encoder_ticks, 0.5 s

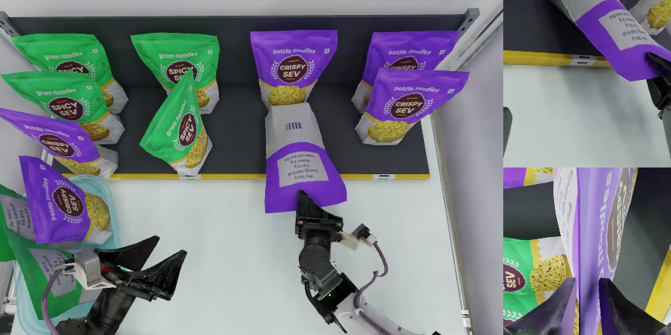R joints 39 92 27 48 45 95, 369 -130 132, 97 -12 -21, -22 -10 -97, 13. L joints -33 28 21 6 -8 -35, 237 156 247, 90 -43 -2, -34 -75 57, 86. Camera 181 -22 902, 32 2 -95, 2 -100 -1
2487,3095,2356,2590,2559,3130,13,1670,2370,2287,2118,1962,1654,86

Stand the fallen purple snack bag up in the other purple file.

2426,2849,2484,2073,2457,3113,0,1670,2370,2287,2118,1962,1654,86
